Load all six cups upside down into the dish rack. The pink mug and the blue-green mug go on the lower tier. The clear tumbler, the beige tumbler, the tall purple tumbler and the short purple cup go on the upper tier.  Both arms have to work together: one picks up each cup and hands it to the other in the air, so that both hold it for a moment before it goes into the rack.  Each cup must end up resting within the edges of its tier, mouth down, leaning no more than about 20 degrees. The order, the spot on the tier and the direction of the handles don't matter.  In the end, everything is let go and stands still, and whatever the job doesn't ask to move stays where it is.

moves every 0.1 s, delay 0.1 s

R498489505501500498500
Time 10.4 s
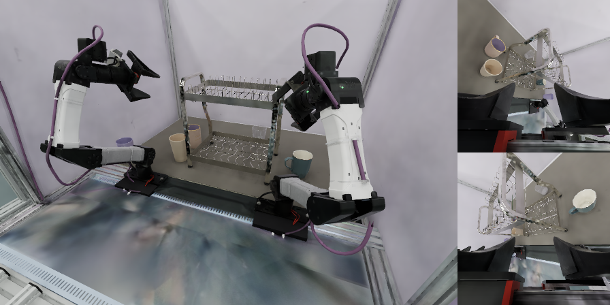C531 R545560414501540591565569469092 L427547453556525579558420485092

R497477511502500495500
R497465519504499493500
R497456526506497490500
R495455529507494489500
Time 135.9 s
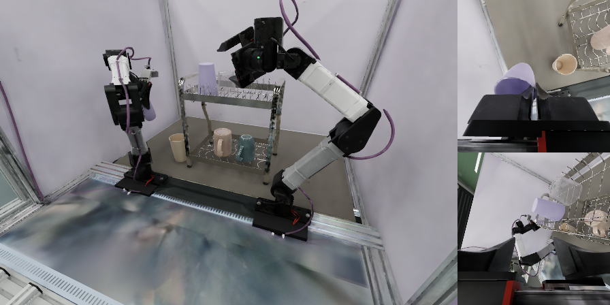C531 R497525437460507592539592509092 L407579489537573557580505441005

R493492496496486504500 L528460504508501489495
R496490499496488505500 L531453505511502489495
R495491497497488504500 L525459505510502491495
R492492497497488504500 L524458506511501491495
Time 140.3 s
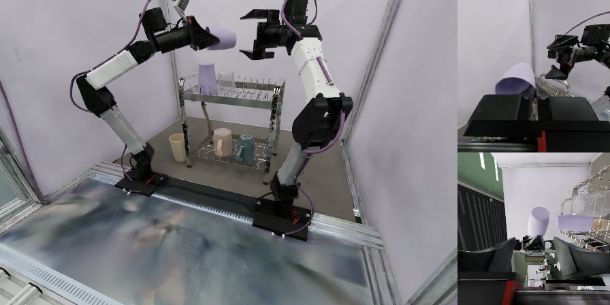C531 R510506459444500583500600500092 L490507460591474532535504406005

L506488497499498492495
R500502501 L506489496499498492495
R501502501 L505488496499498492495
R501502501 L502488499499498493495
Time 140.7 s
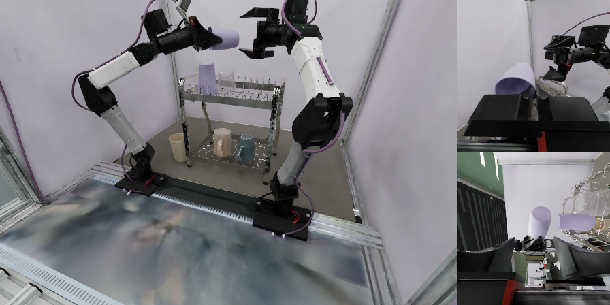C531 R510505459442499582500600501092 L492507458591471531534504406005

R501502501 L500488501498497493495
R500502501 L499488502498497494495
R500502501 L499488502498497494495
R500502501 L499489502498497495495
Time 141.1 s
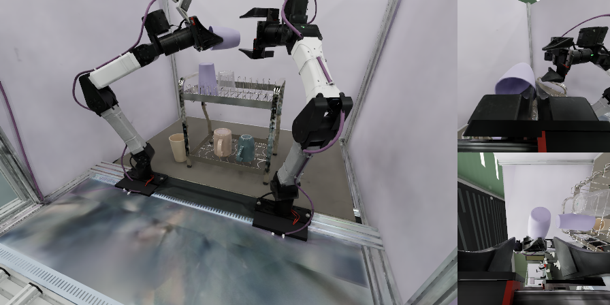C531 R510505459442499582500600501092 L493506457590470531534504406005

R500502501 L499489502498497495495
R500502500 L499490501499498495495
L497491501499499496495
L496492501500499497495
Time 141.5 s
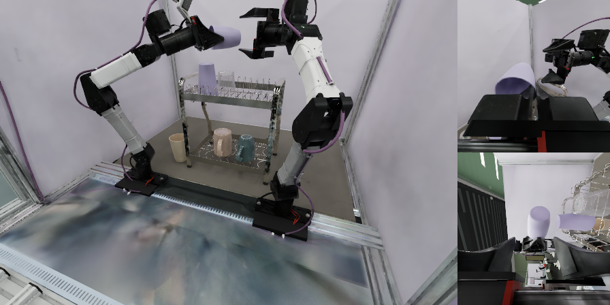C531 R510505459442499582500600501092 L493505457589468533535502406005

L497495500
L498496500
L498497499
L498498499
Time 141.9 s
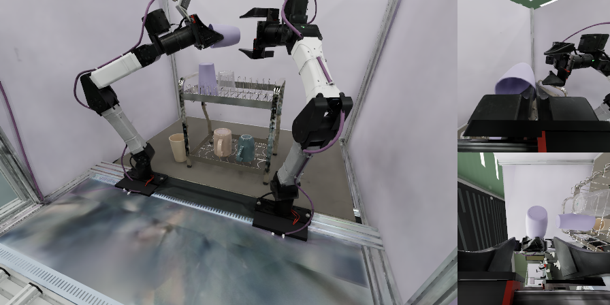C531 R510505459442499582500600501092 L493504458588467534536501407005

L498498499
L499498499
L498498500
L499498500
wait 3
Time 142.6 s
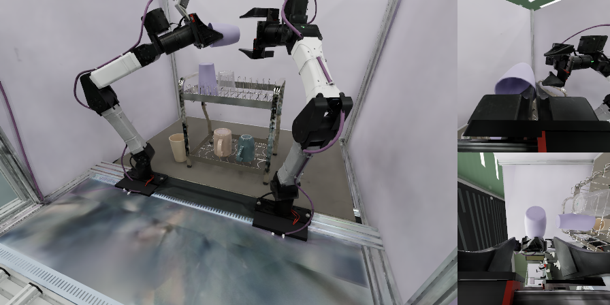C531 R510505459442499582500600501092 L492503458588466534536501407005

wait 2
R494502508500499500500
R488502516501498499500
R482503525501497499500
R479501531502497499500
R485495524504499500500
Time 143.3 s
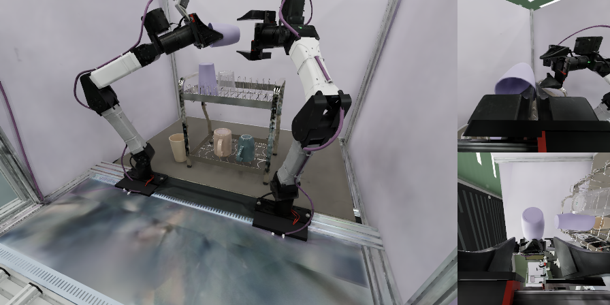C531 R507508462440502580501600497092 L492503457588466534536501407005

R489490522505501500500
R493480513508502501500
R493480513508501501500 L500499497
R494484514507502501500
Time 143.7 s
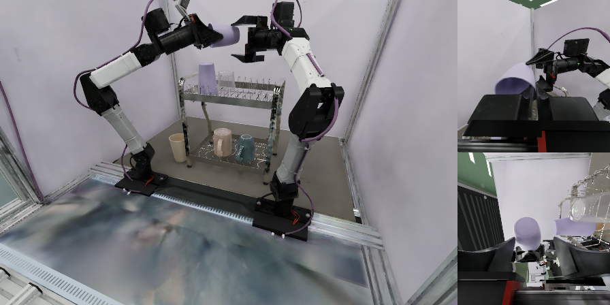C531 R503510469439505579502600495092 L492504458588467534536502407005

R496485511506502501500
R496486509506502501500
R496486510506502501500
R496486510506501501500
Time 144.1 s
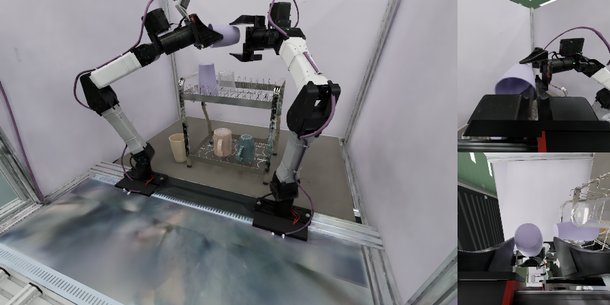C531 R501510473439504579501600496092 L493504458588467534536502407005

R496486510506501501500
R496486509506501501500
R497485505506501501500
R498484502506501501500
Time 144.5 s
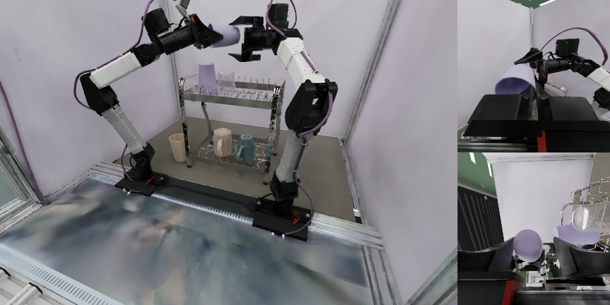C531 R500511476439504579501600496092 L493504457588467533536502407005

R499484500506501501460 L499498501
R499485500506501501460
R498488499505501500460 L499497501
R497493499502500500460 L498494502499499497495
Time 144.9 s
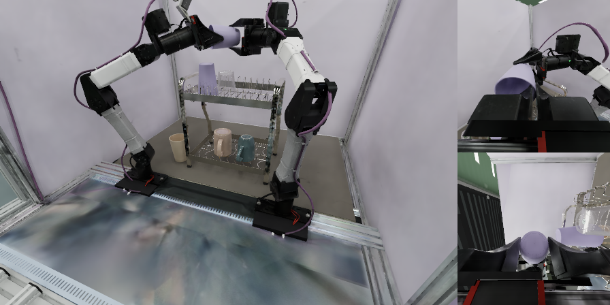C531 R501508476440501580501600499065 L493505457589469533535502407005

R497493499502500500460 L498494502499499497495
R498495500502500500460 L498495502
R498496499 L499496502
R499497499 L500497501
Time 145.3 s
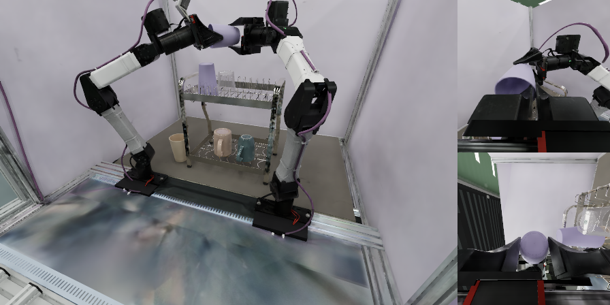C531 R500507476440501580501600500065 L493504457589468533536503407005

R499497500 L500497501
R499497500 L500497501
R499498499 L500497501
R499498499 L500498501
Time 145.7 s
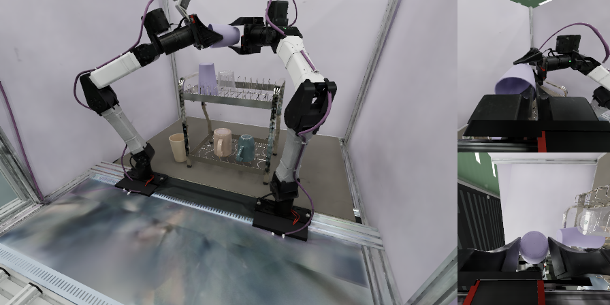C531 R500507476440501580501600500065 L492504457589468533536503407005

R499498499 L500498500
R499498499 L500498500
R499498499 L500498500
R499498499 L501498500
L500498500
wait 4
L500499500499501499531
L500499500499501499531
L501503500501500502526
